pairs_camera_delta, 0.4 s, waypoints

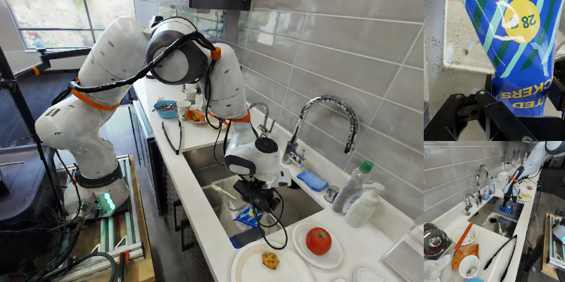R 212 260 858, 14 73 67, -60 -47 64, 64. Camera 810, 5 -83 -56

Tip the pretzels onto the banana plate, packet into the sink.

position x=+8 y=+50 z=+37 rotation rx=+0.2 ry=-0.1 rz=-0.6 grip=+2
